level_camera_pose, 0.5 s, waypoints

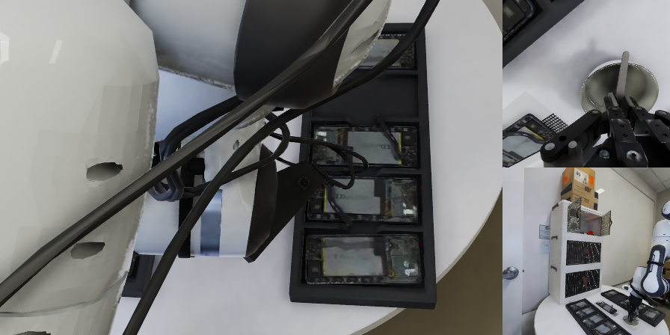R -145 837 461, -16 98 15, -65 1 -76, 10. Camera 864, -10 83 54, 99 12 0
R464709365484598515435501424010

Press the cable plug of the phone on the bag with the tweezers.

R464709365483598514435500424000
